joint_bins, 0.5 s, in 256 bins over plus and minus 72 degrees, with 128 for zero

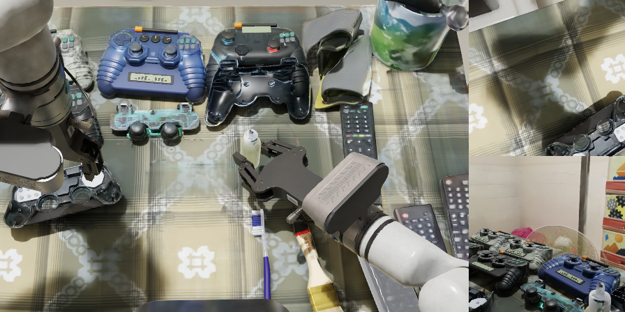R joints -2 105 -114 -106 -120 -27 142, 400 -57 75, 69 63 -36, 67 -74 -1, 26. L joints -73 -76 110 78 97 112 -39, 352 164 155, 1 0 -100, 35 94 0, 44. Camera 12 6 873, 43 -4 -90, -3 -100 3

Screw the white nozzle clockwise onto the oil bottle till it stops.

121 129 147 131 126 128 133 0 127 131 131 128 125 125 128 174
